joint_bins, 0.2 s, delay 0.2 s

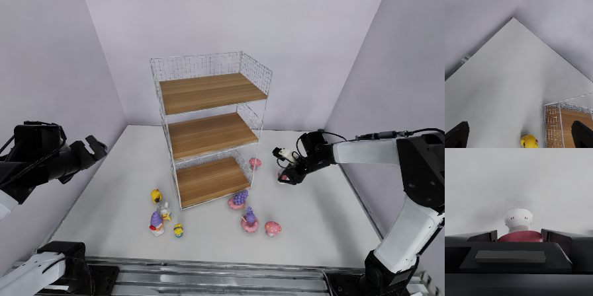R joints 17 102 60 -21 -18 -31, 370 -231 68, 32 42 -85, -80 60 0, 53. L joints -1 40 45 -40 -5 -39, 256 411 252, 82 9 -57, 40 -81 44, 97. Camera -162 16 672, 75 0 -66, 3 -100 2

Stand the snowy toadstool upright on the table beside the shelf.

128 133 125 137 127 127 31 128 128 128 128 128 128 254
